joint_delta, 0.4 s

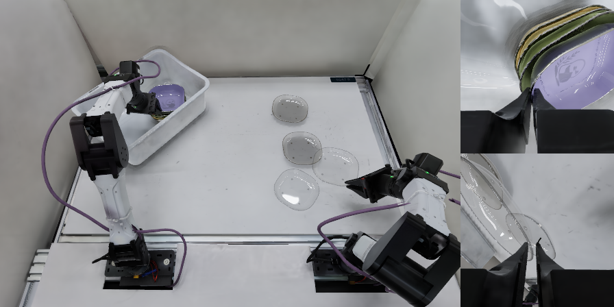R joints -38 66 36 -42 -33 34, 216 -336 95, 55 27 -79, -73 -31 -61, 5. L joints 5 129 109 -48 1 -78, 523 310 84, 38 1 -93, 92 -13 37, 5. Camera -124 22 856, 51 2 -86, 0 -100 -2

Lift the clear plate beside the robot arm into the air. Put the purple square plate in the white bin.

R500500500500500499495 L502502504497509503495
